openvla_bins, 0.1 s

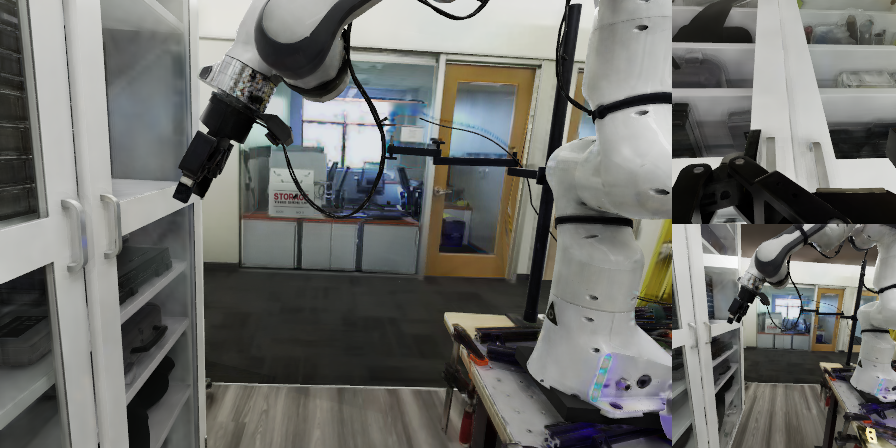R -231 -40 590, -47 88 10, 8 15 -99, 89. Camera 346, 5 -98 -20

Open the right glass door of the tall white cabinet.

121 131 133 130 128 132 255
